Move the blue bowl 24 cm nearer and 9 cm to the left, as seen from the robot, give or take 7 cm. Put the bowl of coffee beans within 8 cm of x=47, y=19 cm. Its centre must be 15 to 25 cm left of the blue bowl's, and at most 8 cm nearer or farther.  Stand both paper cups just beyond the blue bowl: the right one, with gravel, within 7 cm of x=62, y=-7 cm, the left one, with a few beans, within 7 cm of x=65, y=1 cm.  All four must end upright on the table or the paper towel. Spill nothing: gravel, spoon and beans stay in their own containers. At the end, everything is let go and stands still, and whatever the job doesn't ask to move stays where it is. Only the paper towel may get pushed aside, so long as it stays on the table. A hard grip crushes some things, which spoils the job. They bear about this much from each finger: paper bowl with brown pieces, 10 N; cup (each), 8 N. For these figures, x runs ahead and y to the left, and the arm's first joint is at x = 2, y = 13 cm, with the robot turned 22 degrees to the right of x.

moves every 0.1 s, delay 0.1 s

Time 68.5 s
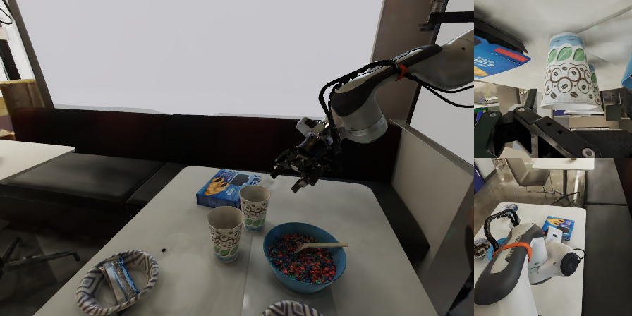C525 R532591390430559459550500414088e665487376

hold
hold
hold
hold
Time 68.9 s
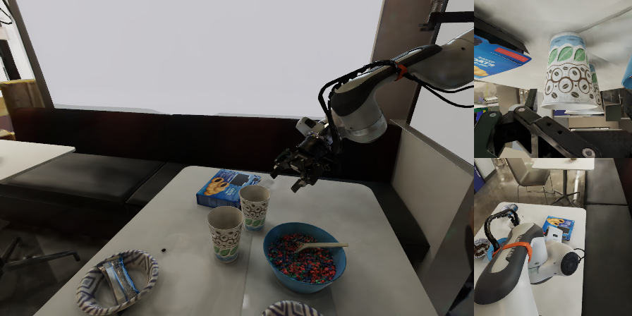C525 R532591390430559459551500414088e665487376

hold
hold
hold
hold
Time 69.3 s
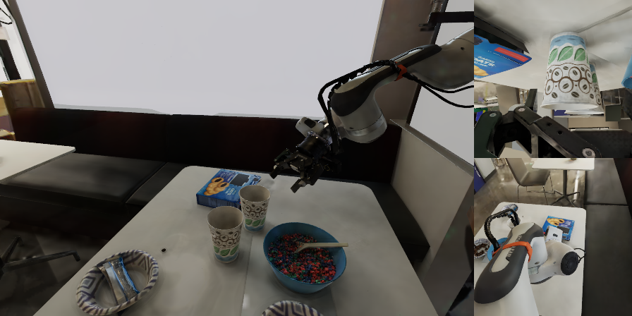C525 R532591390430559459551500414088e665487376

hold
hold
hold
hold
